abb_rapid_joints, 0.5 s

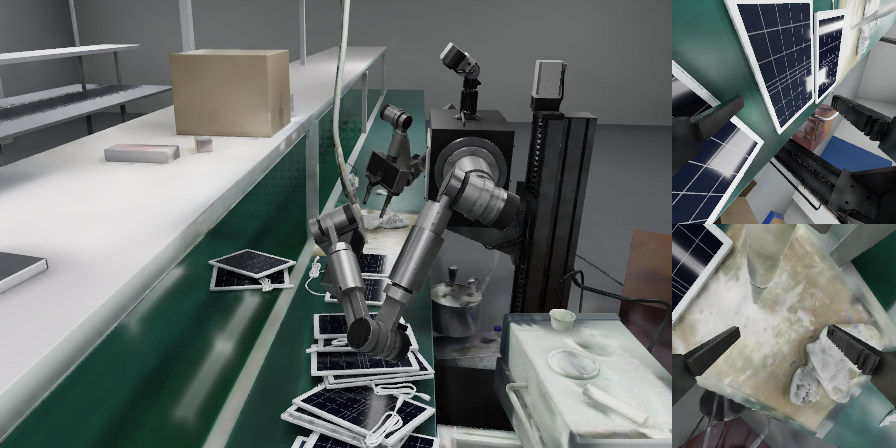R joints 138 -47 -92 -135 78 143 11, 253 -404 119, 31 -1 -95, 63 -75 22, 92. L joints -114 -67 143 -126 -66 81 -56, 248 88 84, -24 -68 -69, -20 -66 72, 92. Camera 122 1425 728, 13 -93 -34, -99 -14 0
T_ROB_R: MoveAbsJ [137.6,-47.0,-91.8,-134.7,78.3,142.6,11.0], vmax, fine, tool0;
T_ROB_R: g_MoveTo 92.0;
T_ROB_L: MoveAbsJ [-114.3,-67.2,143.0,-125.9,-66.4,80.9,-56.1], vmax, fine, tool0;
T_ROB_L: g_MoveTo 92.0;

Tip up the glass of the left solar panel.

T_ROB_R: MoveAbsJ [137.1,-46.7,-91.4,-135.0,78.6,142.4,11.0], vmax, fine, tool0;
T_ROB_L: MoveAbsJ [-113.7,-64.5,148.1,-124.5,-75.0,71.5,-60.1], vmax, fine, tool0;
